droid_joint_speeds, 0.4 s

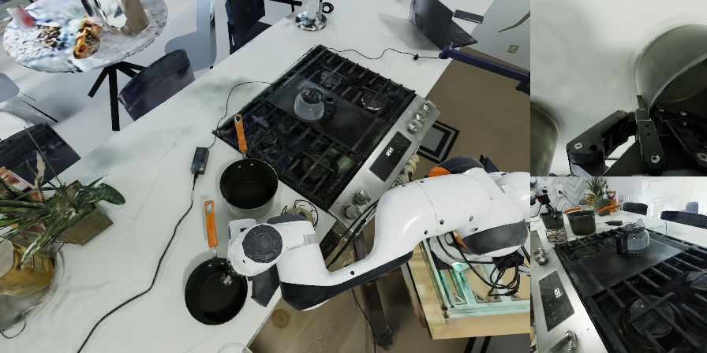R joints 11 40 -3 -65 -7 119 48, 803 89 90, 25 -10 -96, 60 80 7, 5. Camera 724 268 893, -2 -51 -86, -100 5 0

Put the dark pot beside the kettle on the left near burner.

[0.00, 0.00, 0.01, 0.06, 0.00, -0.06, -0.01, 1.00]
